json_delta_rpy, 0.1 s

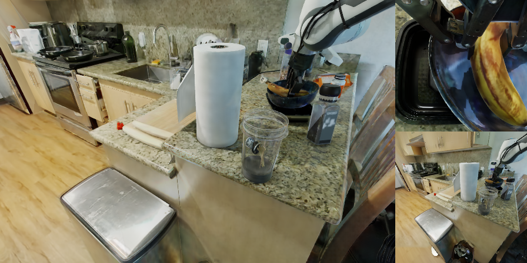R 655 -138 77, 17 -12 -98, 68 -70 20, 32. Camera 259 585 378, 69 -50 -52, -60 -80 -2

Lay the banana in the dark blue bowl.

{"arm": {"position": {"x": -0.3, "y": 0.0, "z": -0.6}, "grip": 0.36}}
